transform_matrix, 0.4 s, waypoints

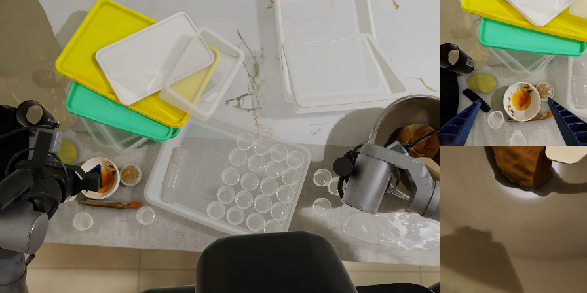R 284 -341 33, 18 -32 -93, -87 -50 0, 50. L 346 324 174, 55 -14 -82, -26 -97 -1, 103. Camera 140 23 1068, 23 -2 -97, -8 -100 0
right matrix: 0.466 -0.865 0.183 0.284 -0.803 -0.501 -0.324 -0.341 0.372 0.004 -0.928 0.033; gripper: 0.050
left matrix: 0.793 -0.256 0.552 0.346 -0.217 -0.967 -0.136 0.324 0.569 -0.012 -0.823 0.174; gripper: 0.103

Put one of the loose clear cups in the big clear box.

right matrix: 0.465 -0.866 0.182 0.277 -0.803 -0.499 -0.324 -0.336 0.372 0.004 -0.928 0.035; gripper: 0.038
